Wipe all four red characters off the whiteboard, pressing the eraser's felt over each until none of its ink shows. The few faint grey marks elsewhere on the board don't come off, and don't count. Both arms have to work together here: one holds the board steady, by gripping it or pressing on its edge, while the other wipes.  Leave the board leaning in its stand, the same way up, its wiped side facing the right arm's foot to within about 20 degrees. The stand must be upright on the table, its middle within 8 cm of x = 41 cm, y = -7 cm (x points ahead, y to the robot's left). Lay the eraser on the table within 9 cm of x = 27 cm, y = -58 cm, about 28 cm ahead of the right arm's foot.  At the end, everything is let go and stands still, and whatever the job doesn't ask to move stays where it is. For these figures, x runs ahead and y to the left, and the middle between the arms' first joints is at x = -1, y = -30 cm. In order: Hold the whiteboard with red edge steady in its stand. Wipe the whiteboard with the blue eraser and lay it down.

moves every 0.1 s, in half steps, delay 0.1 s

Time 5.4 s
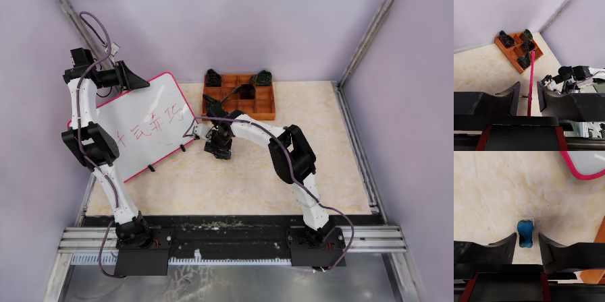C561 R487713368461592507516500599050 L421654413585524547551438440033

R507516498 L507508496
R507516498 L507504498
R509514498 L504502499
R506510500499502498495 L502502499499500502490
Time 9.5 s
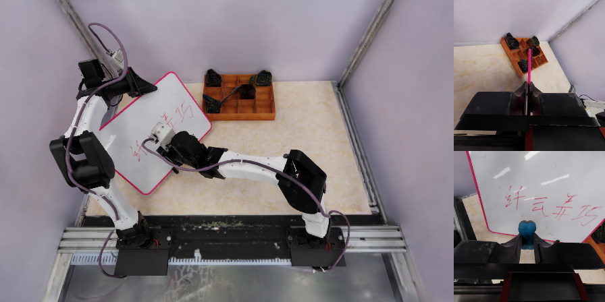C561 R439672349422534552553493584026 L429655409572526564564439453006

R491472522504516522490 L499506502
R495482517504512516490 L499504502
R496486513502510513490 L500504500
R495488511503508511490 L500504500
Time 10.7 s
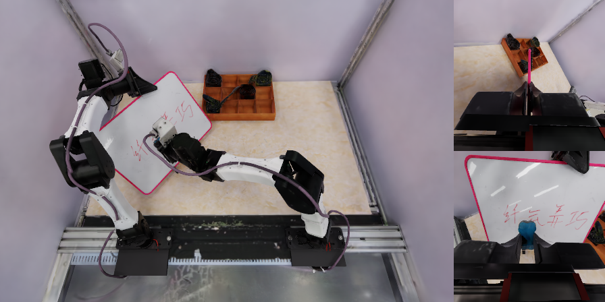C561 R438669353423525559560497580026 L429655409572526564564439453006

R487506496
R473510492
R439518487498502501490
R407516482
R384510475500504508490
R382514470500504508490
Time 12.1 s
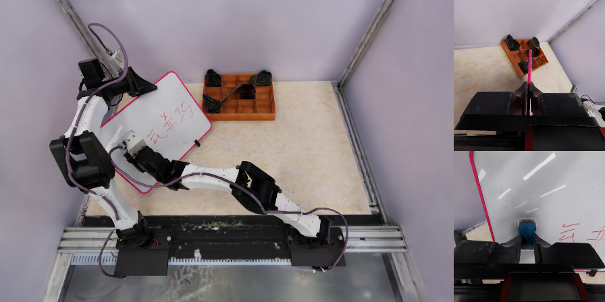C561 R410680351424522561563500578026 L429654409573525564564441451006

R531506551 L499504498494498498494
R549504568 L501504498494498498494
R571504593 L501504496494498498494
R589502615500504494490 L501504496495498496494
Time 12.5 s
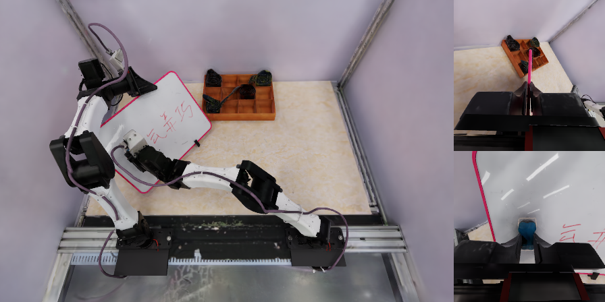C561 R411680352421521557559502581026 L429654409572525564564441451006

R603502634500508492490 L501504496494498498494
R610502644502510492490 L501504496494498498494
R611506642503510490490 L501504496494498498494
R608510637503510488490 L501504496494498498494
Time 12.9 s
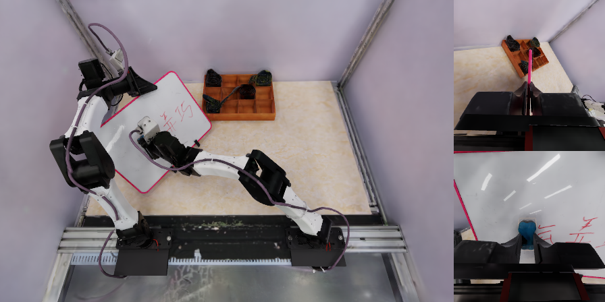C561 R421678366420520557559505581026 L429654409572525565564441451006

R607514635504510487490 L501504496
R607518633504508487490 L502502494
R610524632504508485490 L504502493
R610526630504508485490 L507502492495504496494
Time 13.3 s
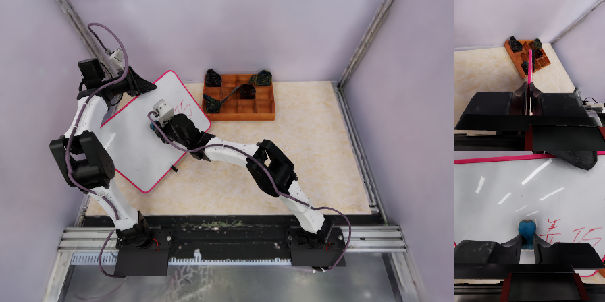C561 R431677381420519557559507580026 L427655411569526567567442454006

R609530625505508483490 L510500488497506495494
R603530619503506484490 L510500486497508495494
R589530603500502485490 L510500486497508495494
R569528585499496487490 L510500488497508495494
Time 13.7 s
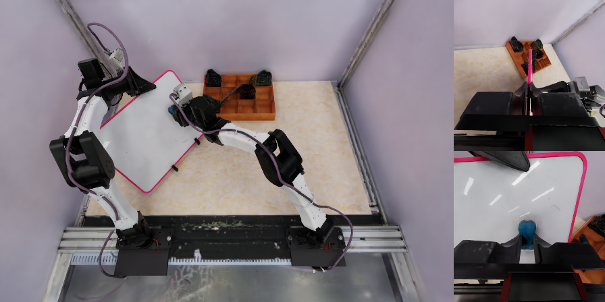C561 R448678401425519563565504576026 L427655411569527567567441455006

R544520550499492487490 L510500488499508498494
R532512526499492489490 L509500490499508498494
R534498497499492489490 L509500490499506498494
R538482476501494490490 L508500494501506498494
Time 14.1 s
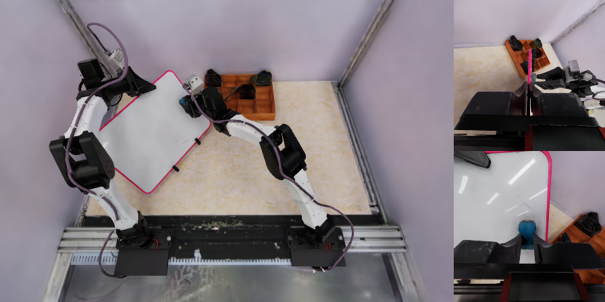C561 R453678408424520562564504577026 L427655410570527567566440455006

R550464450501496490490 L507500496
R556438429502496492490 L505500497
R550402414505496497490
R541372408512496503490 L495500509
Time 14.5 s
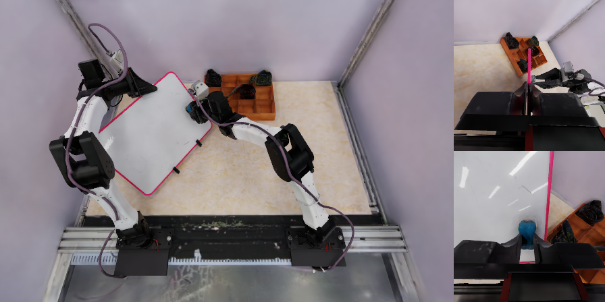C561 R461682400426529561564504576026 L429655408573526563562438453006

R531372422513496506490 L493502510503494503494
R518394432512496503490 L493502510503494503494
R506430456508496502490 L493502510503494503494
R507466475 L493502510503494503494
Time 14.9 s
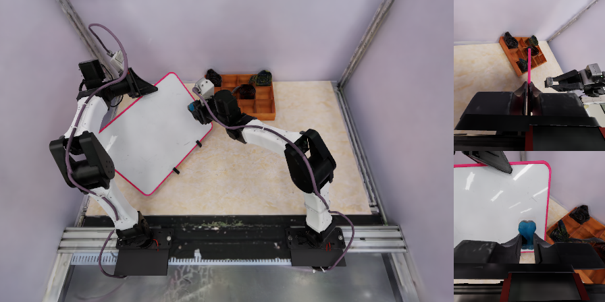C561 R464667391424522561563503577026 L429655408573526563562438453006

R509484484 L493502510503494503494
R508482488 L493502510501494502494
R508476488 L493502510501496502494
R506474487 L493500508
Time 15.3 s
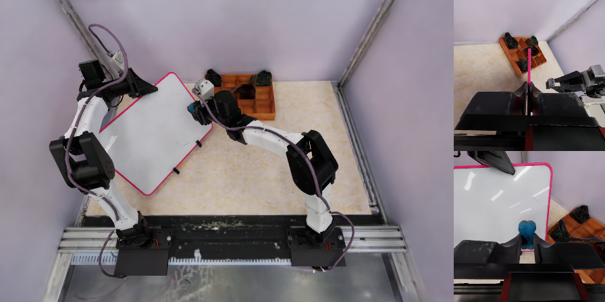C561 R465668390425524561563503577026 L429655408573525563562438452006

R505474489 L493500508
R505472491 L493500508
R502476494 L495500509
R499490496 L496500507
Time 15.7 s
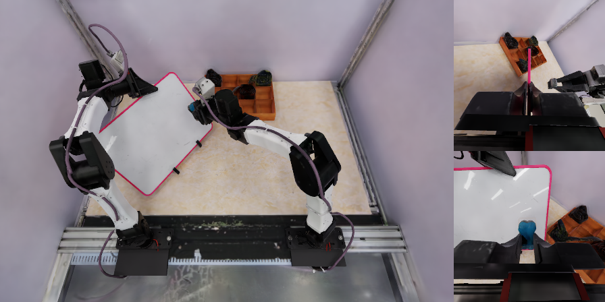C561 R466664389424523561563502577026 L429655408573525563562438452006

R497504497 L496500507
R496510499 L496500507
R498510501 L496500507
R499510502 L494500507
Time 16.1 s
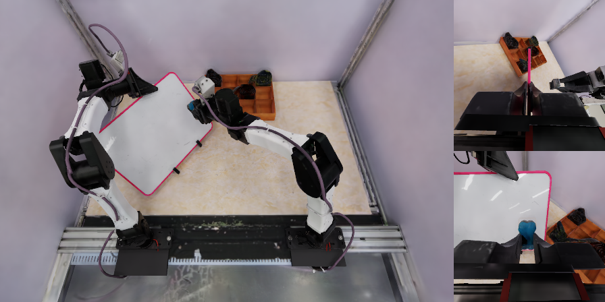C561 R466663388424523561563501578026 L429655408573526564563438453006

R499508502 L494500505
R499508502 L497500503
R499508502 L498500501
R499508502
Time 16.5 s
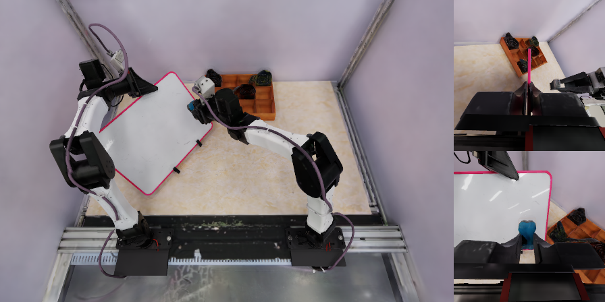C561 R466663388424523561563501578026 L429655408573526564563438453006

R499508502
R499508502
R516512496495502494490 L498500501501500502514
R532518489492504491490
R577530472482508482490 L499500502501500502513
R616528459475514478490 L503490497
R650514450472518475490 L504486493502504499516
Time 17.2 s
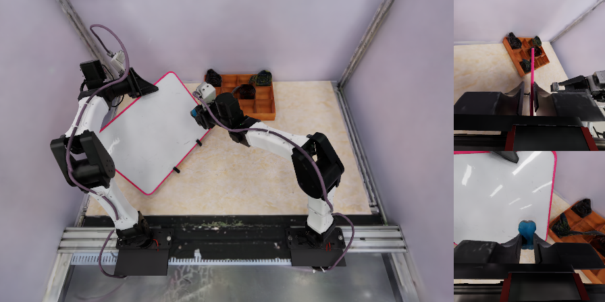C561 R472673383427536559564503577026 L428657410571527565565439455019

R666504450472520473490 L504486493502502499516
R669520449469520472490 L506486493503504497528
R667548440464520467490 L506482493505504497518
R667572434459518463490 L504480495505504497526
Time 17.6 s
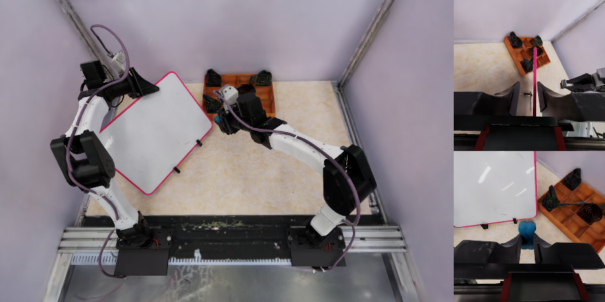C561 R497673377439551561572505569026 L428657410570529565566439456051

R666582429457516462490 L503478497506502495515
R664580429459516463490 L495466503508500494517
R663576426460516466490 L489454509511496491508
R659576425460514466490 L481436515516494488509
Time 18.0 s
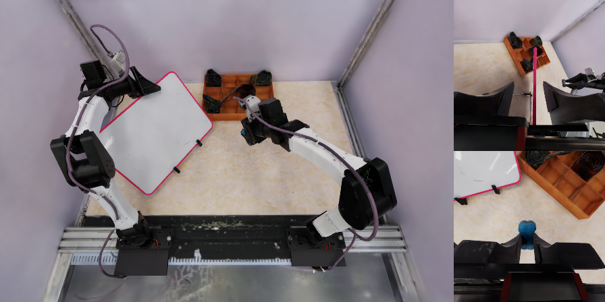C561 R522685368456572554580504560026 L428657410570528566565438456073

R657576425459514467490 L473422521520490487500
R652580427461512468490 L470408518520490489505
R646582426461510470490 L475396514519492491500
R623580434470506475490 L488386507518496495500
